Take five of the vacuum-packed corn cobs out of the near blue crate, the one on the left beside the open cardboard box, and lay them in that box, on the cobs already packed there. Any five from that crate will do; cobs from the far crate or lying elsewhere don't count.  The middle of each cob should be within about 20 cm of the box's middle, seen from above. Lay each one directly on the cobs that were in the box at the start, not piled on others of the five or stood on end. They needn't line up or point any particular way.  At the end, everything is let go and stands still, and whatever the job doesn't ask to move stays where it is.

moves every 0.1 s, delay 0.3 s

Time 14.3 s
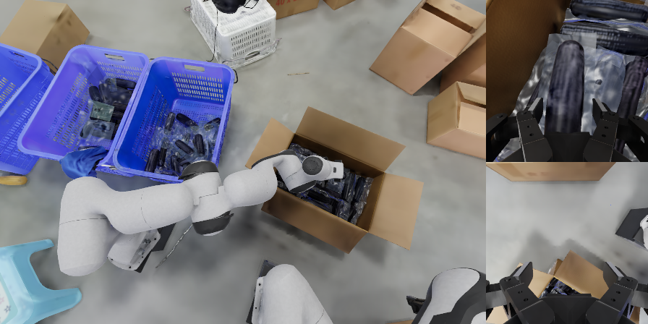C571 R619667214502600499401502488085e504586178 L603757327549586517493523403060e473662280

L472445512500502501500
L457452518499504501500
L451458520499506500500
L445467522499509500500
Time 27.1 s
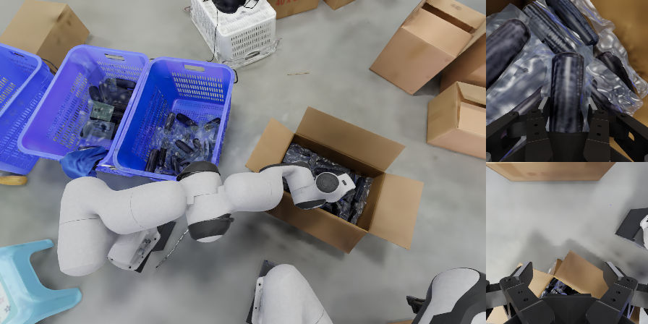C571 R619667214502600499401502488085e504586178 L605755297542591503538485409043e474653276

L500500500500500500514
L500500500500500500508
hold
hold
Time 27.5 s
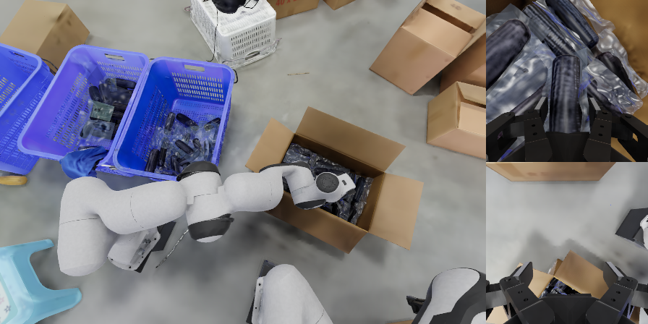C571 R619667214502600499401502488085e504586178 L605755297542591503538485408053e474653276

hold
hold
hold
hold
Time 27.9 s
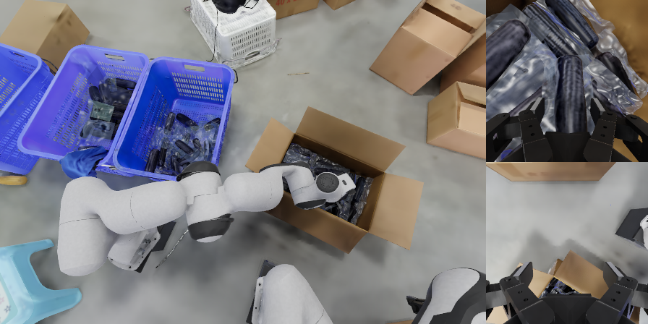C571 R619667214502600499401502488085e504586178 L605755297542591503538485408056e474652276

hold
L500489500
L500477500
L498458500
L496448501
L483443508500499501500
L472444515500497501500
L458451524500494501500
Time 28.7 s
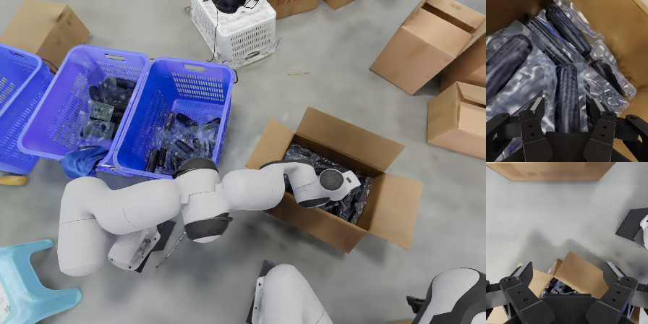C571 R619667214502600499401502488085e504586178 L605743297542591503537485408056e473643276

L453457527500492501500
L448467529500488501500
L447470530500486501500
L445475531501483502500
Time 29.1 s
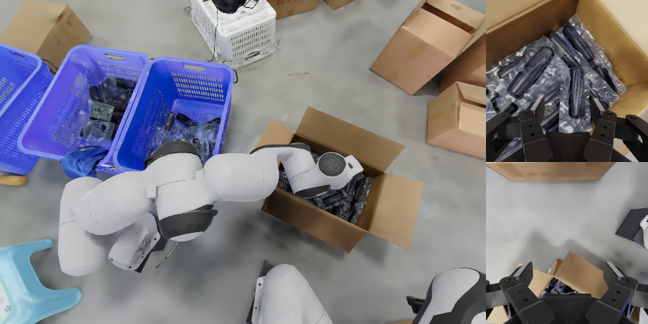C571 R619667214502600499401502488085e504586178 L594720305541591505543486411056e465619277

L444477530501481503500
L443481531501480503500
L443483532500480503500
L442486535500480503500
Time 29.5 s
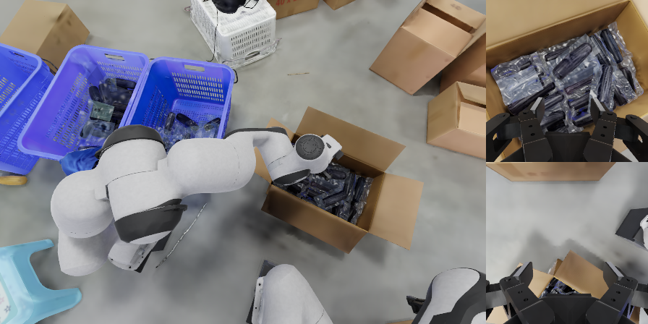C571 R619667214502600499401502488085e504586178 L572708318537592514563487423056e452601275

L442488534500480503500
L441491532500480502500
L441493532500480502500
L441495534500480503500
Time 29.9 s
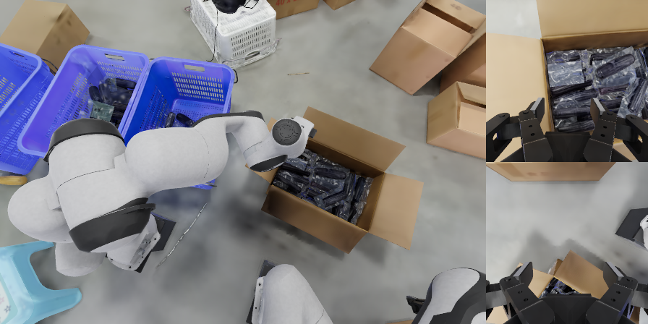C571 R619667214502600499401502488085e504586178 L548701333527593523584489446056e440590272

L442496534499480503500
L443499534499480502500
L443501534499481502500
L442504534499481502500
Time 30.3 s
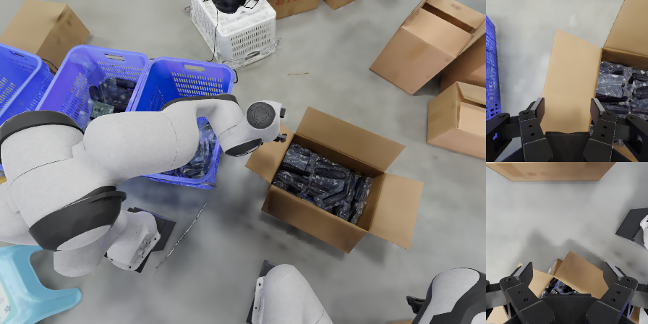C571 R619667214502600499401502488085e504586178 L523698347516594529596491474056e429584273

L443505534499480502500
L443508533499480502500
L444511534498480502500
L445514534498481501500
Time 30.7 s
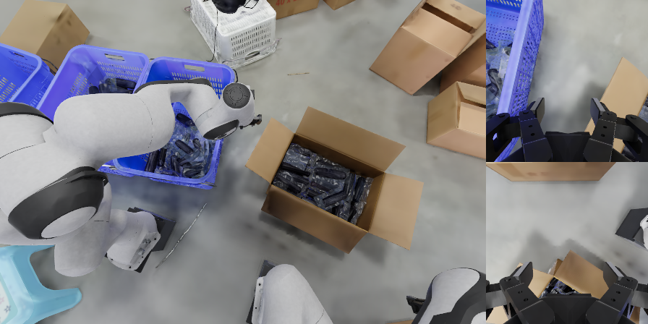C571 R619667214502600499401502488085e504586178 L499699362505595529600493505056e422581276

L446517534498481501500
L448522533498480501500
L450524533498480501500
L452528533498480501505
